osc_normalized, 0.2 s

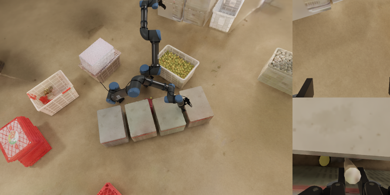R 657 321 236, 12 22 -97, 97 -23 7, 17. L -530 865 610, -9 49 -87, 99 15 -1, 87. Camera 1175 -363 2165, -41 19 -89, 54 84 -7

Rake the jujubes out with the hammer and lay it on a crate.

[-0.074, 0.026, 0.006, -0.002, -0.004, 0.021, 1.00, 0.000, 0.000, 0.000, 0.000, 0.000, 0.000, -1.00]
